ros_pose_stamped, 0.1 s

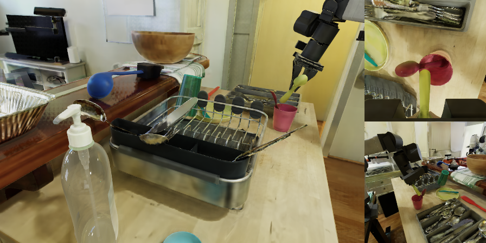R 343 -165 171, 31 1 -95, -95 -7 -31, 13. Camera 382 619 380, 37 -82 -44, -91 -42 2
pose: {position: {x: 0.3429, y: -0.1650, z: 0.1714}, orientation: {x: -0.723, y: 0.673, z: -0.113, w: 0.109}}
gripper: {position: 0.0129}

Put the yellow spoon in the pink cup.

pose: {position: {x: 0.3238, y: -0.1599, z: 0.1835}, orientation: {x: -0.704, y: 0.692, z: -0.109, w: 0.118}}
gripper: {position: 0.0000}
